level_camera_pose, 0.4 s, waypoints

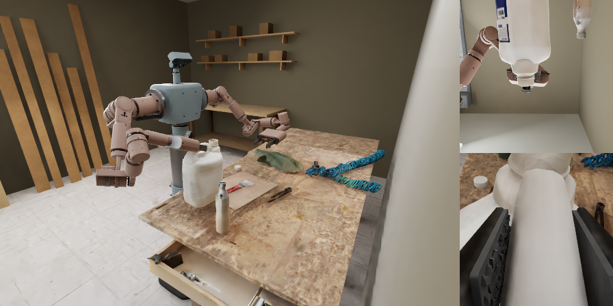R -127 336 986, 59 39 70, 79 -11 -60, 28. L 187 432 1331, -62 17 -77, 78 -1 -63, 82. Camera 662, 0 34 94, 100 0 0
R468584496559539570579489440028 L547608583438517423578499437082

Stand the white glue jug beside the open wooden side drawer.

R449589493559539571580487441008
